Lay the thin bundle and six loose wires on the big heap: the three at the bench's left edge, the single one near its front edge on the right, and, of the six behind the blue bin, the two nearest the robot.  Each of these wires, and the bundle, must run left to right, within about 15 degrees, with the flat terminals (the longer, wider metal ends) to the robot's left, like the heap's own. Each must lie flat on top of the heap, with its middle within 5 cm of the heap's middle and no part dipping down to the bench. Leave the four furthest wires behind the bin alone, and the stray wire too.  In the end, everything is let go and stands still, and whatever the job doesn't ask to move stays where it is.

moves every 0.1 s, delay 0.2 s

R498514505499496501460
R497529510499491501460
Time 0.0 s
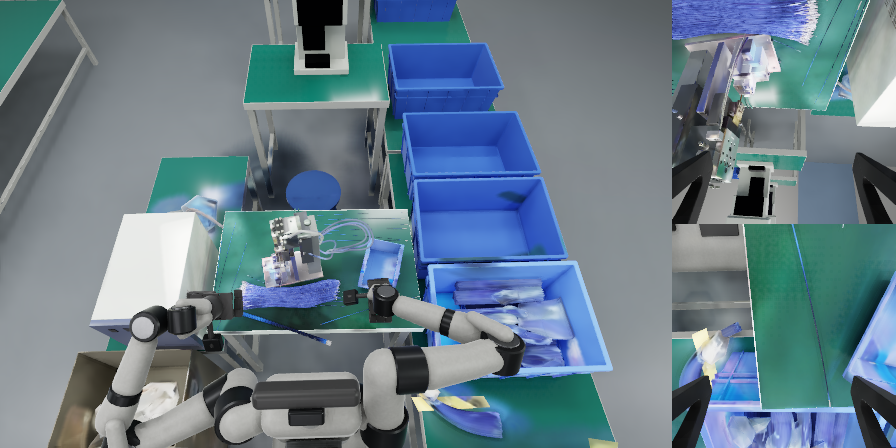C558 R534791351503600503498497600083e587705298 L426740340503583555400504498089e386736254

R498529509499492500460
R495529506498492501464
R495529508498491501480
R497529508498492501494
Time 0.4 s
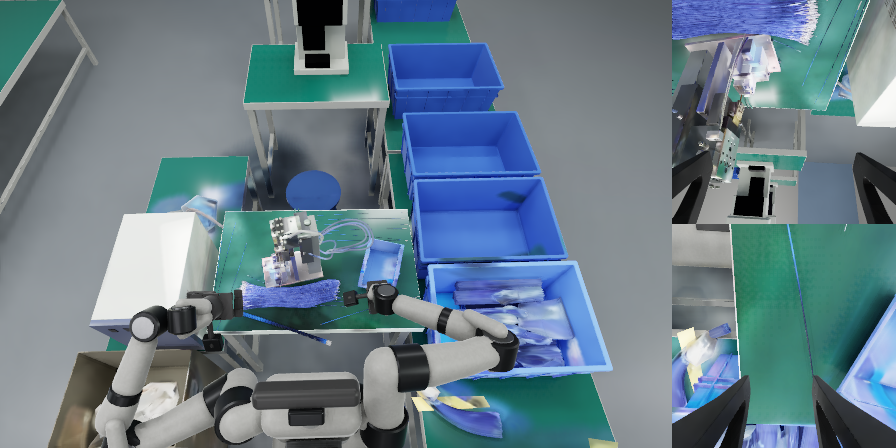C558 R533801356502600503487498599022e586709301 L426740340503583555400504498089e386736254

R497518504499496501500
R497514503499496501500e496505507
R498514505500496500500e495505507
R499515505500496500500
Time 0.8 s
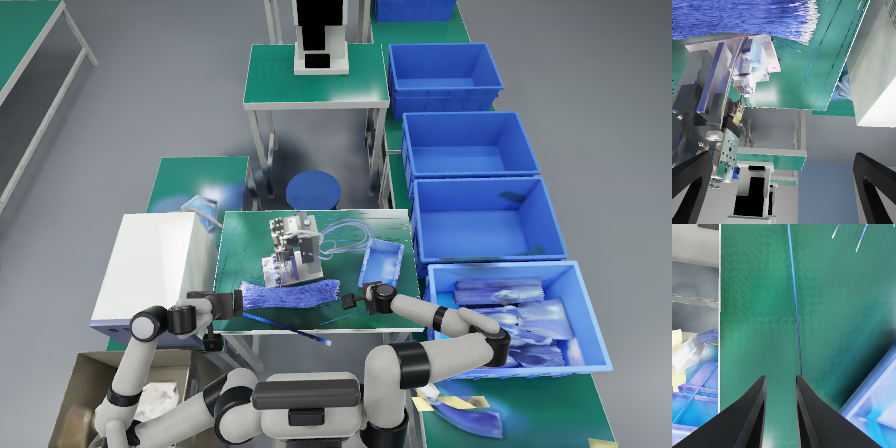C558 R532808357500600500480500598018e585713303 L426740340503583555400504498089e386736254

R498511506500496500500
R499510504500497500500
R499509503
R499508501500498500500
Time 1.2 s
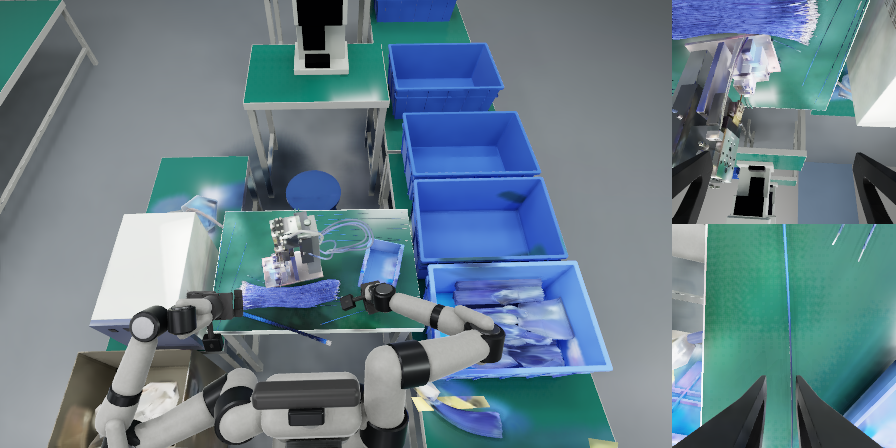C558 R531813359500600500476500597018e584715305 L426740340503583555400504498089e386736254

R500508503500497500500
R500508503
R500508502
R500505501
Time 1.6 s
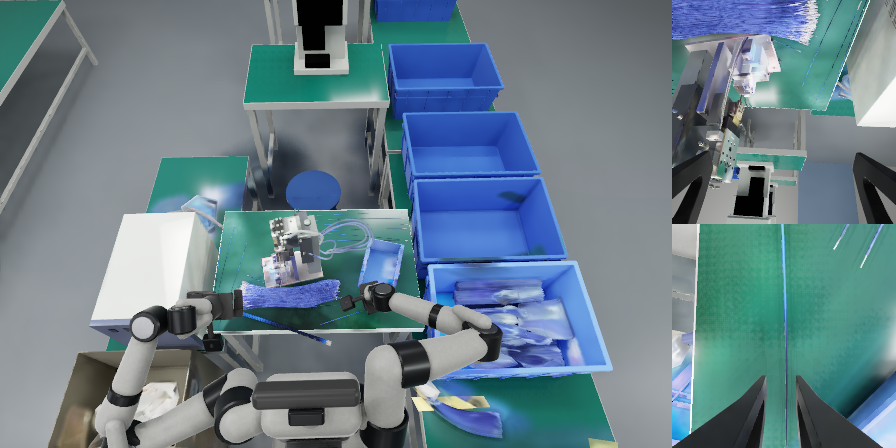C558 R531815359500600499473501596018e583717306 L426740340503583555400504498089e386736254

R500502502
R501502501
R501502502
R501502502
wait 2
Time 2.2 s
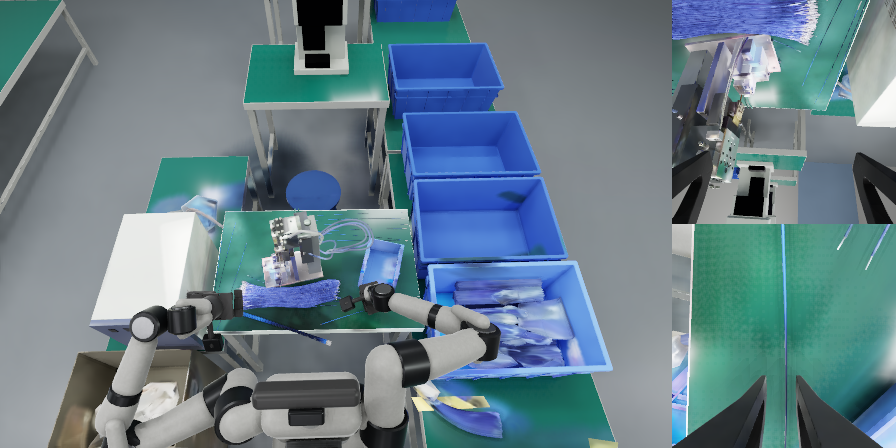C558 R531816359500600499473501596018e583718307 L426740340503583555400504498089e386736254

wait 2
R500502501
R500504501500499500500
R500506501
R500506501
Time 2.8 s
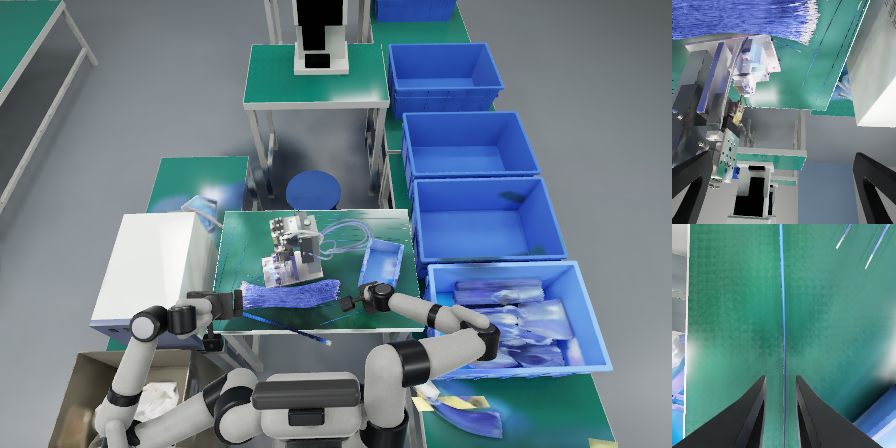C558 R531817360500600499472501596018e583718307 L426740340503583555400504498089e386736254

R500506502
R500504502
R500504501
R499505500
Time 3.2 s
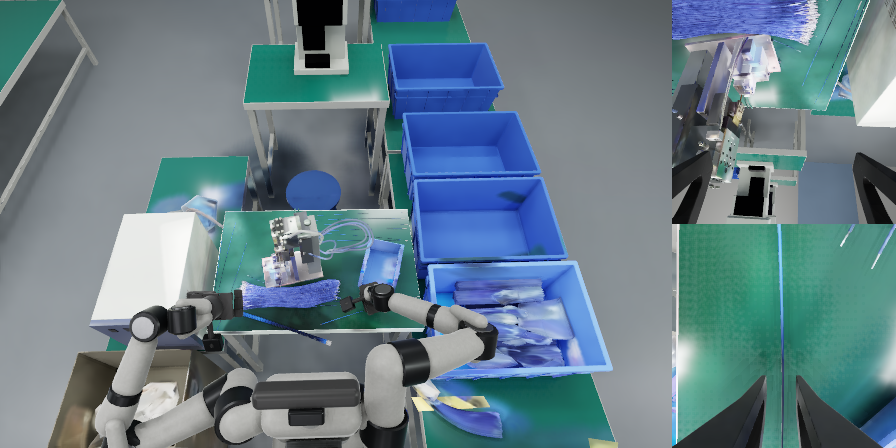C558 R531819360501600499472501596018e582720307 L426740340503583555400504498089e386736254

R499505500
R499504500
R500505501
R500506501
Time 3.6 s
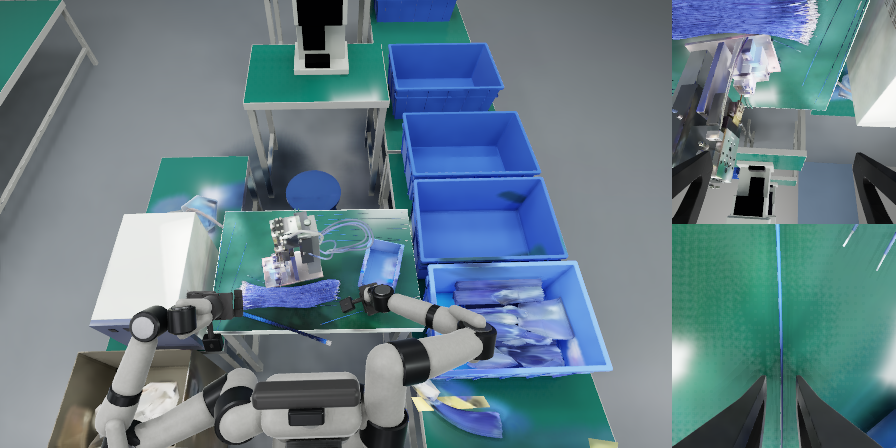C558 R531821360500600499472501596018e582721308 L426740340503583555400504498089e386736254

R500506500
R500500500
hold
R500499500
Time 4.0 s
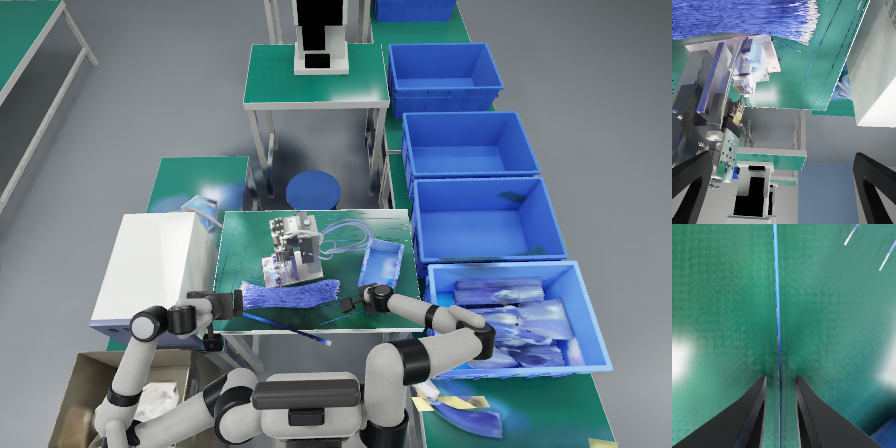C558 R531821360500600499472501596018e582721308 L426740340503583555400504498089e386736254

R500499499
R501498498
R501498498
R500498499
R501499499500500500495
R501502499500500500495
R501503499500500500495
R501502499500500500495
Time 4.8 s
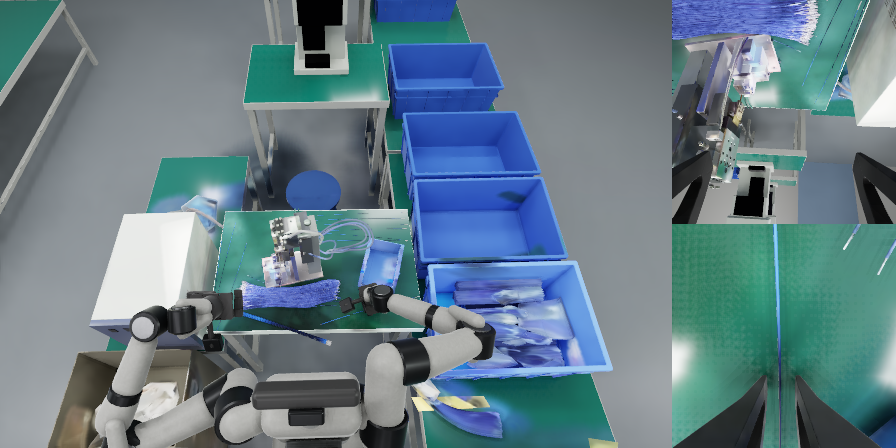C558 R531821360500600499472501596014e582721308 L426740340503583555400504498089e386736254

R501502499500500500495
R502503499500500500495
R502503499500501499495
R503503498
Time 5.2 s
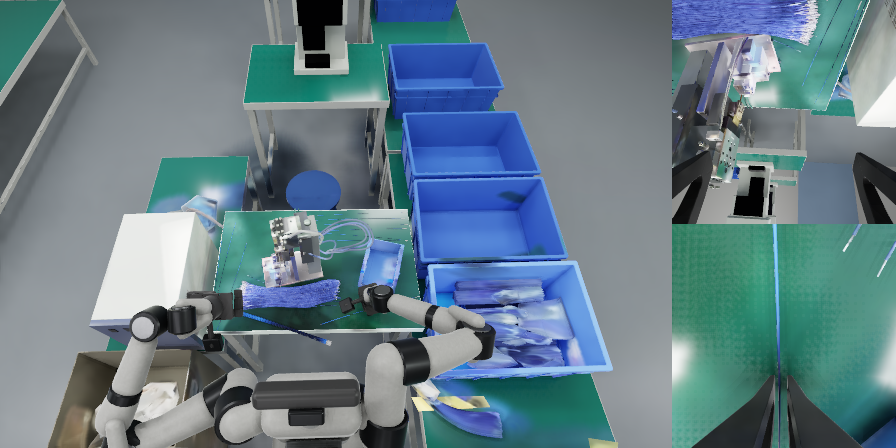C558 R531822361500600500471500596002e582722308 L426740340503583555400504498089e386736254

R500500500500500500500
hold
hold
R501501498
